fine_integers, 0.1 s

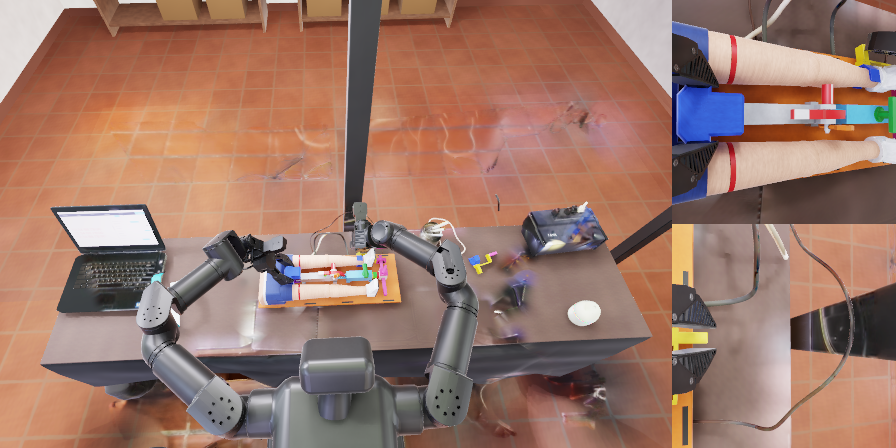R 606 -120 80, 33 2 -94, 0 -100 -2, 20. L 492 146 101, 1 -50 -87, -100 0 -1, 52. Camera -82 -1 1339, 53 -2 -84, -4 -100 0
60628,-12040,8025,-30746,96,-5290,1966,49226,14603,10138,19329,-19313,5240,5178

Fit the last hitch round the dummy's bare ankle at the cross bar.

60798,-11933,11657,-30639,-15,-5397,5494,49208,14631,10147,19351,-19320,5219,4058
